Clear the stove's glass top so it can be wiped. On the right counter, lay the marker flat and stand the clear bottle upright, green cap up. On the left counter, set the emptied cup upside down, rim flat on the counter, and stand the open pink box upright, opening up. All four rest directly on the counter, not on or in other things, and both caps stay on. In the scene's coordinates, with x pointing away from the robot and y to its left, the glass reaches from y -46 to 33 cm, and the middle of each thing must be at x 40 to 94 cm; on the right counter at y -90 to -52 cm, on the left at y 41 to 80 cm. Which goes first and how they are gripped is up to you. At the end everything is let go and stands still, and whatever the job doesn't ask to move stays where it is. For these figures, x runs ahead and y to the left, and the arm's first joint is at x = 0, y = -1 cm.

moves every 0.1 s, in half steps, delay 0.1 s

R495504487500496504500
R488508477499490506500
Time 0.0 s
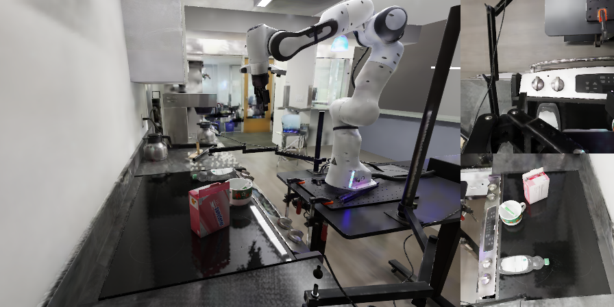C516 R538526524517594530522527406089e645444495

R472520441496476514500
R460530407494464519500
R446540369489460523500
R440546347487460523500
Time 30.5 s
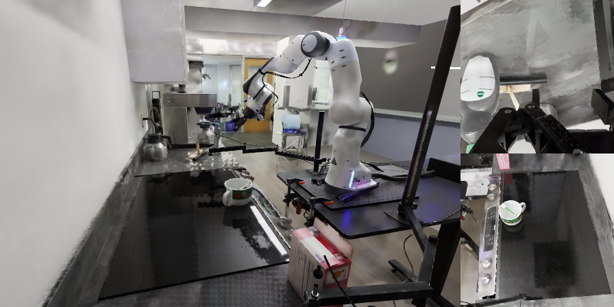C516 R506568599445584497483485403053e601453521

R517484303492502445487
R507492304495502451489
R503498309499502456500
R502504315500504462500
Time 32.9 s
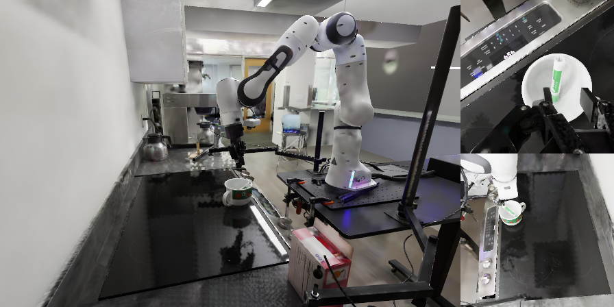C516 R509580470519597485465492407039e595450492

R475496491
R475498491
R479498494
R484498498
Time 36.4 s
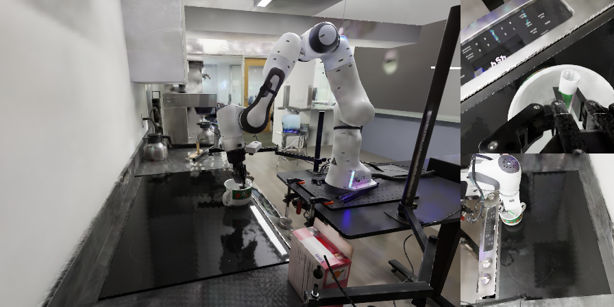C516 R512604466522597487469494405018e582457493

R500382502
R504356500
R508368497
R511390493
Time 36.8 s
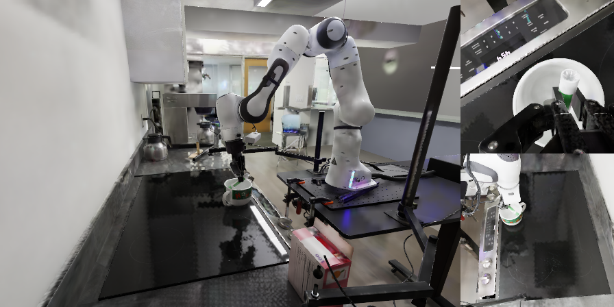C516 R510590467520597489469496405018e589453492

R515432492
R515462490494500495490
R515482490494500495490
R515490488494500495490
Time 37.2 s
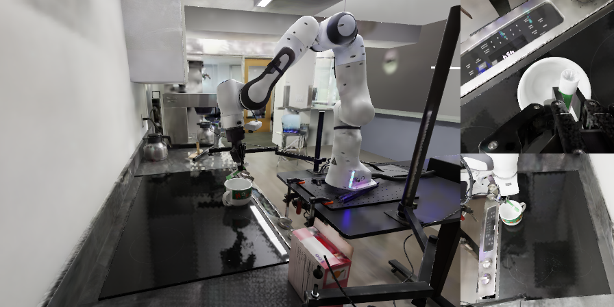C516 R510582467519598490469496405018e595450491

R513490487494500495490
R513490487494500495490
R511490491494500495490
R507490495
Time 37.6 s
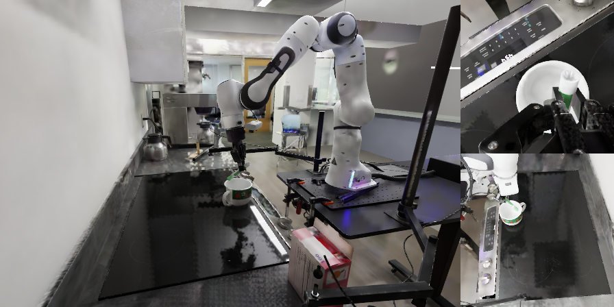C516 R511582466521597488468495405018e595450491

R502490500
R500492502
R498494504
hold
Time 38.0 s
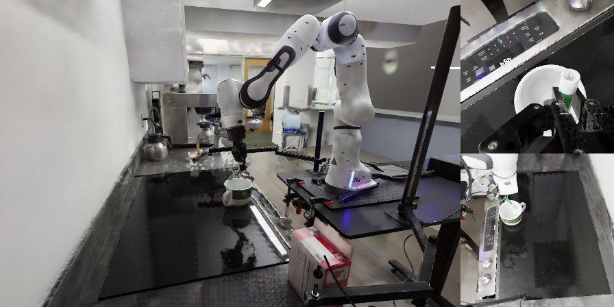C516 R512581466522597487468494405018e595450491

hold
hold
hold
hold
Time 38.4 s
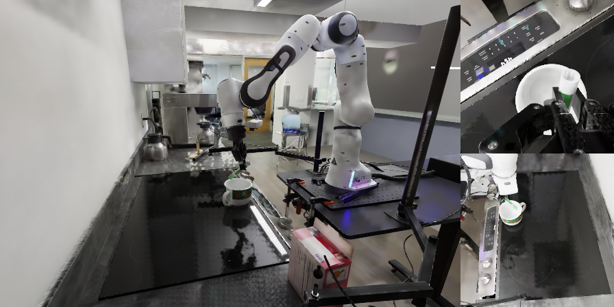C516 R512581466521597487469494405018e596449491

R501494508500498502490
R504486519
R512470556503496508490
R521456587507494513490
R534446628508490517490
R545438660512488521490
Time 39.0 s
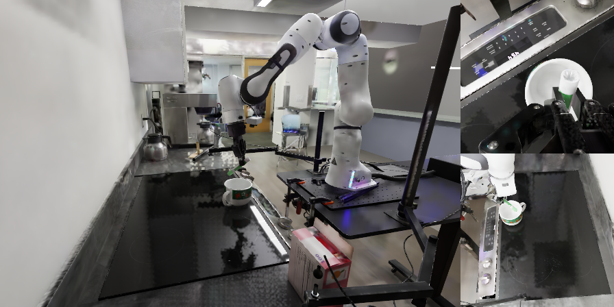C516 R511577473519597487471493405018e600448492

R551438679513486526490
R552440685513484528490
R550448687513484530490
R544454684515484532490
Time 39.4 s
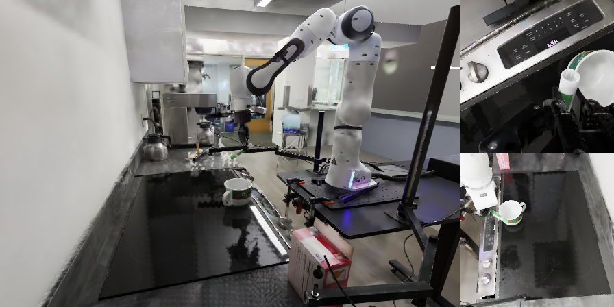C516 R516568498509599491477493403018e614444492

R538460683513484532490
R534462683513482532490
R526466684513482530490
R520470683511482529490
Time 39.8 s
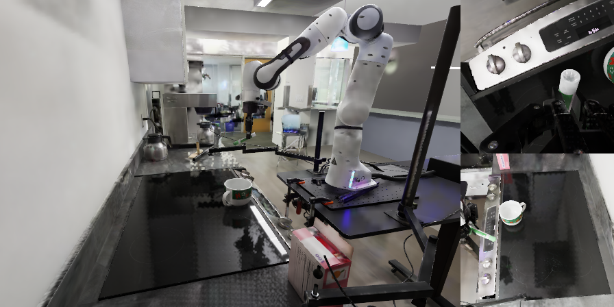C516 R522559529493600494486493401018e625443492

R508478684509484529490
R498484683507484529490
R480492685503486528490
R461500689501486526490
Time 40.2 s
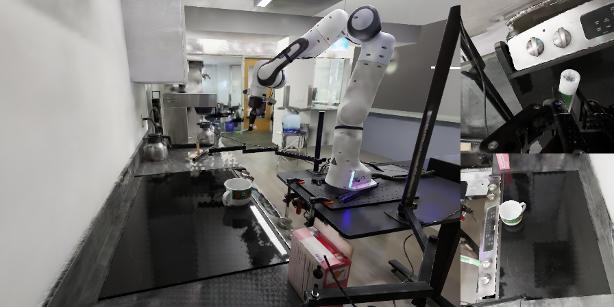C516 R525555555479598495495494400018e626443497

R439520692499486524490
R424538695500486520490
R407564689500486516490
R394582682499484512490
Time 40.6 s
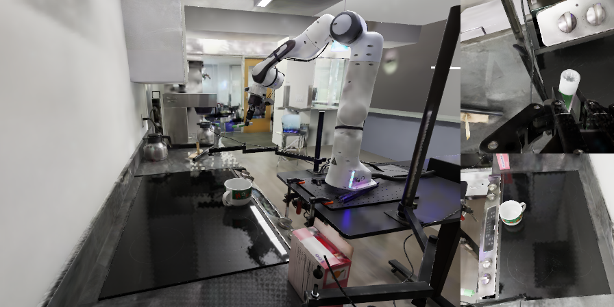C516 R520554577466594491501491400018e617445505

R380604662499482510490
R371620649499482508490
R368642624502478504490
R366656602504476502490
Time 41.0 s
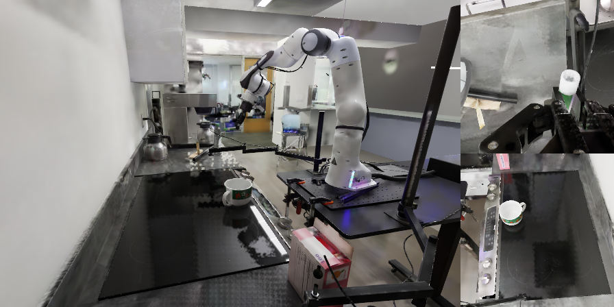C516 R505565598460591487510490401018e595455519

R371668574508474503490
R379676557512472503490
R397672539513474505490
R412666531517476506490
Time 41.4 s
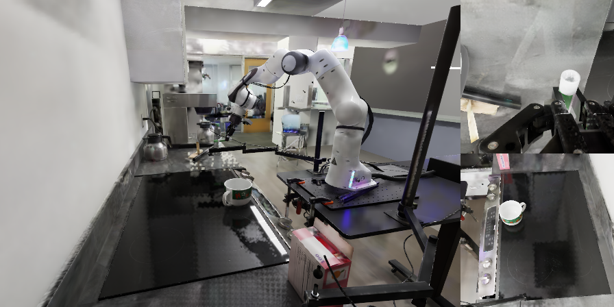C516 R487589605460590482525492404018e578475532

R435648525515480508490
R453634523513484507490
R469612525511490505490
R481596528510496503490
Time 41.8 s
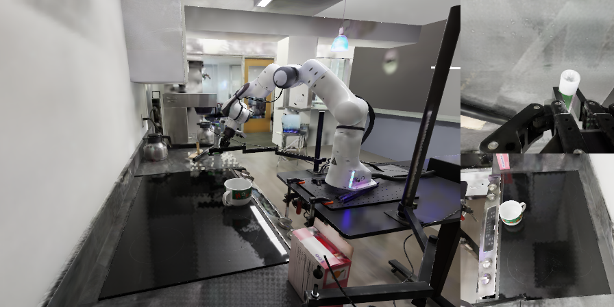C516 R480608604459589481535496406018e572488538

R487572527508500503490
R489556523508502501490
R492538521508502501490
R492528519508502501490
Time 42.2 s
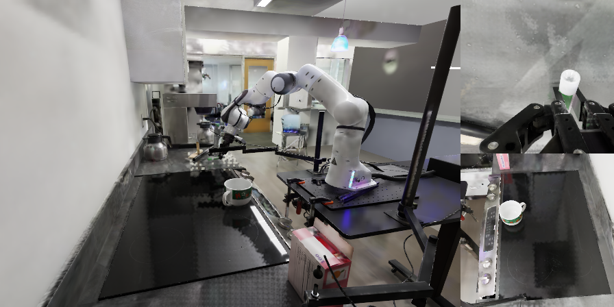C516 R479615606459589481536497407018e570494541

R494522517508502501490
R494522515508502501490
R496524516508502499490
R498524514506502499490
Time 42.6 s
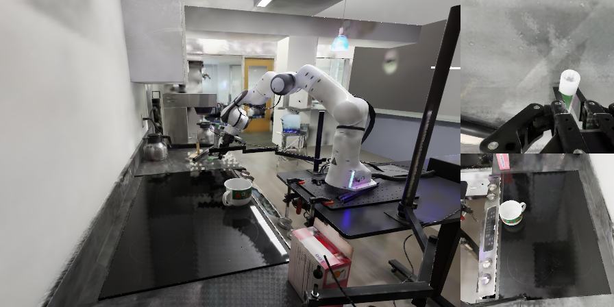C516 R478615606458589482535498406018e570495541

R499522512506500499522
R499518508504500498522
R498510504502500500522
R498502502502500500513
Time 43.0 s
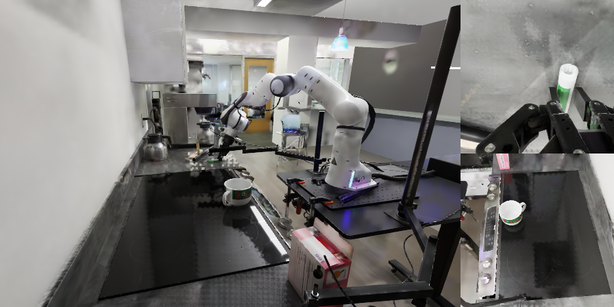C516 R478618608458589484535499406031e569497541

hold
R500496500
R502496498
R502498496
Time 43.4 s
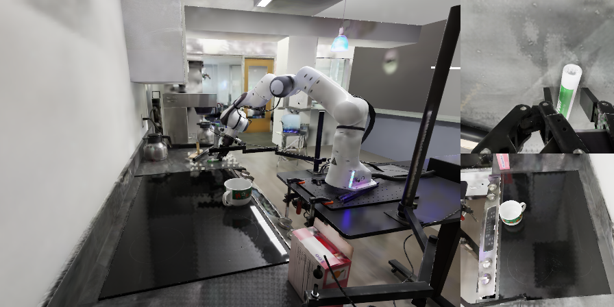C516 R478618608458589485535500406039e569497541

R502498496
R502498496
R502498496
R502498496
R502498496
R502498496
R502498496
R502484496
R504472498
R510434499498496496500
R518400498499492492500
R549364493495486489500
R578338490491484487500
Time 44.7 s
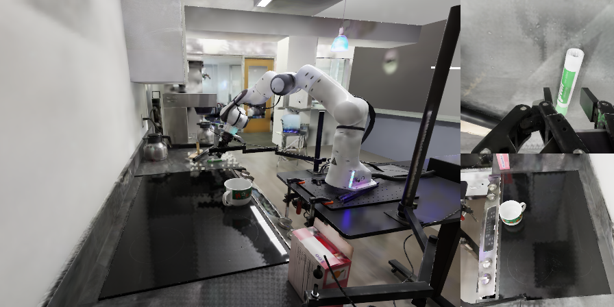C516 R477608609458589484539502408039e572491540

R603328477487484489500
R618326467485484488500
R625336441485482488500
R625344421489480487500
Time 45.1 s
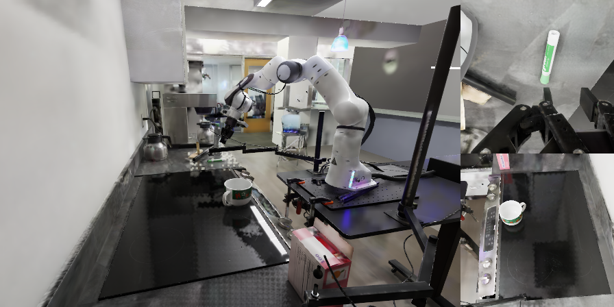C516 R486586609462590478546498411039e578478536

R615360388496480485505
R603374364502478482505
R588396335508480481505
R576412317512482479500
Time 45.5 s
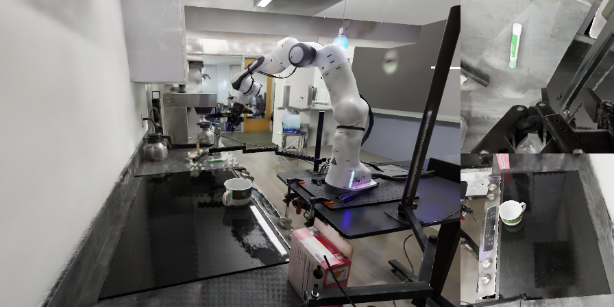C516 R499562594470591473557495418045e591460525

R564434304517486478500
R553450305520490480500
R541470307522494482500
R533484310524494483500
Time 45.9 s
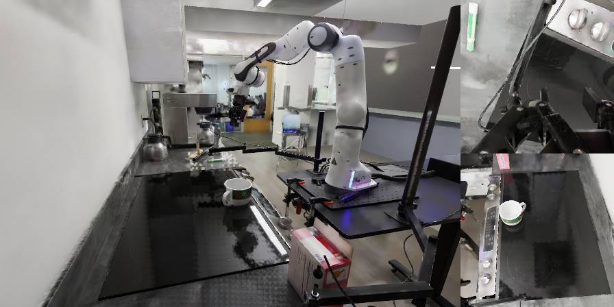C516 R503554568480595477564495423045e602450511

R524498316524496484500
R516506321524498486500
R507516326521500488500
R500522331519500488500
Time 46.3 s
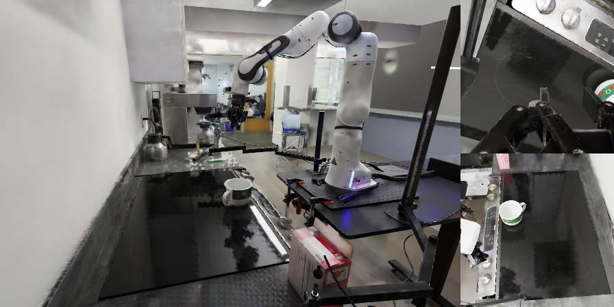C516 R504554534489599486568497427045e611445499

R494530336519500488500
R485534341517502490500
R479540343517502490500
R473544346517502490500
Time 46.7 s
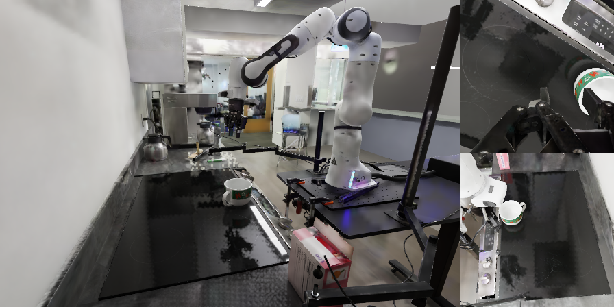C516 R502559506495600493570499429045e612444494

R464554347517502490500
R456562348515504490500
R448566349513504489500
R440570349513502489500
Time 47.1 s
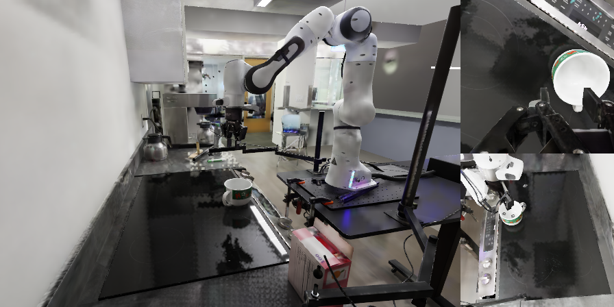C516 R501565483500600499572500430045e607446490

R437574358513502489500
R436576366513502487500
R443572391513502487500
R449568414513502487500
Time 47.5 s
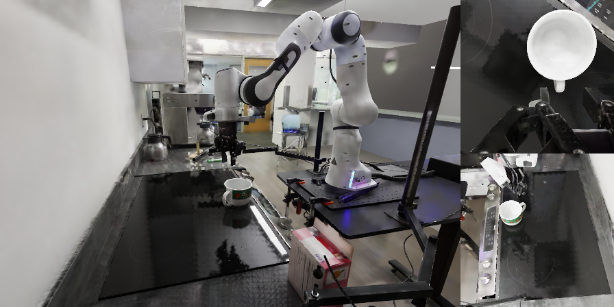C516 R495577457504600504574500433045e592452486

R457554451513502487500
R464542476513502489500
R472524497511504493500
R477510508511506495500
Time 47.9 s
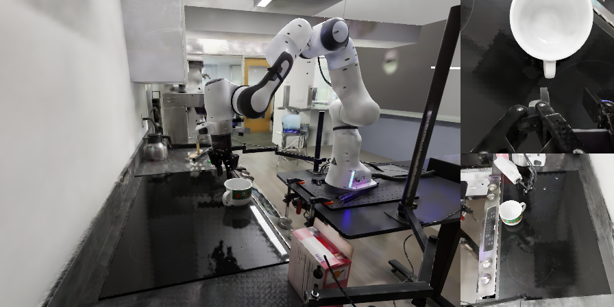C516 R492584449508599507576498435045e583457484

R483500512508506497500
R485496512508506499500
R487496513508506499500
R489498513508506499500
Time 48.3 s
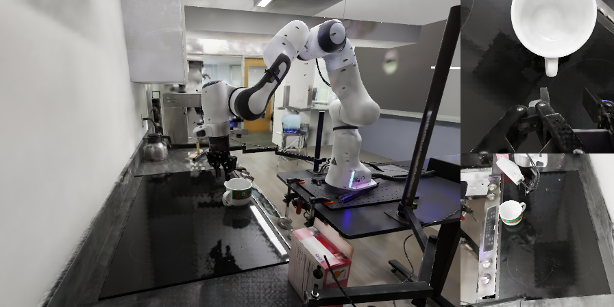C516 R491585449509599508576498435045e581459483

R489498509506506499500
R491502505
R494504501
R498504500
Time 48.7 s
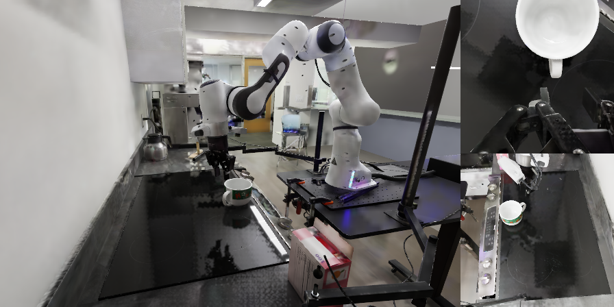C516 R490584450510599511574500433045e580459483

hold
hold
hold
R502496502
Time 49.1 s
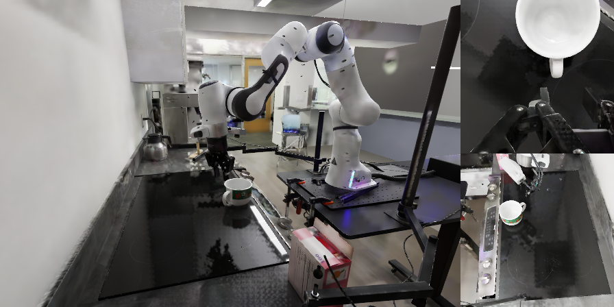C516 R490585450510599511574500432045e579460483

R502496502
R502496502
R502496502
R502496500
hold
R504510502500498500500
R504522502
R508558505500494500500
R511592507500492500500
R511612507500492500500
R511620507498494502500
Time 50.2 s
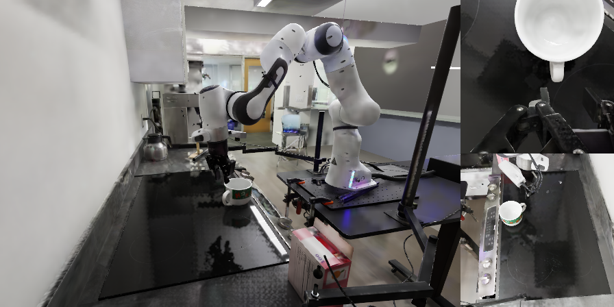C516 R491593452511599513575500434045e576462483

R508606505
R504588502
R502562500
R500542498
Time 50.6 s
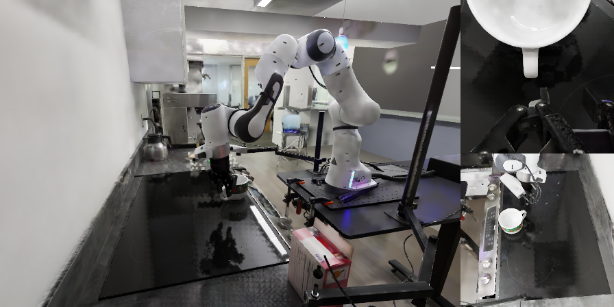C516 R492605453511599513576499435045e572467482

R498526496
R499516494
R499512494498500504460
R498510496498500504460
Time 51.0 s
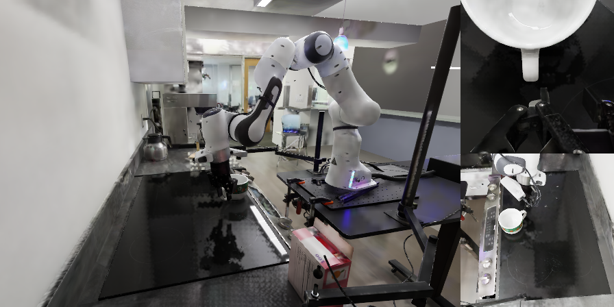C516 R492608453511599512576499436044e570468482

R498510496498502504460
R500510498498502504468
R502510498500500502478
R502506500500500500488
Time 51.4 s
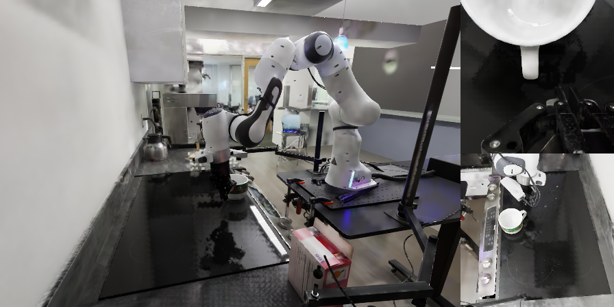C516 R492609453510599512576500435008e570468482

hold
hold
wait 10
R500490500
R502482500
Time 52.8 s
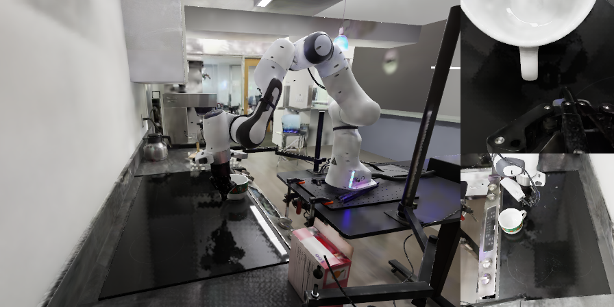C516 R492609453510599512576500435000e570468482

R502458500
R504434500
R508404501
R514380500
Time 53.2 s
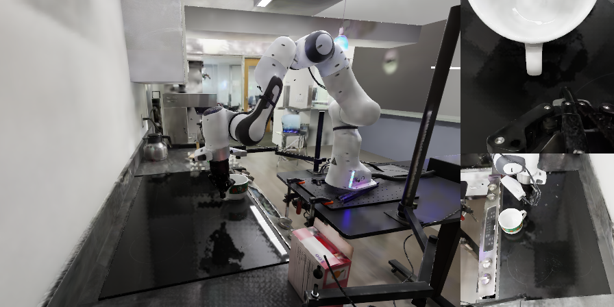C516 R490605453508599512576502435000e571467482

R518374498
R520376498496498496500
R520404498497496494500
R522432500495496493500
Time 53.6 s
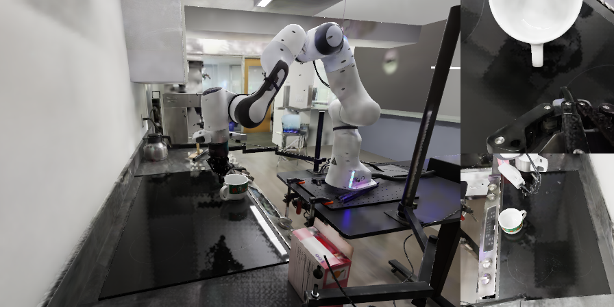C516 R490588453507599513575503434000e579460482

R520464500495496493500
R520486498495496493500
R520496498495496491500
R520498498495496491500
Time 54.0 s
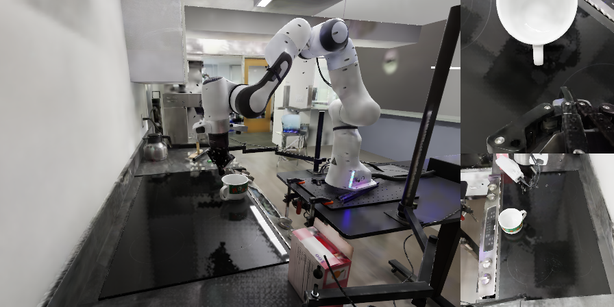C516 R490582453507599513575504434000e582458483

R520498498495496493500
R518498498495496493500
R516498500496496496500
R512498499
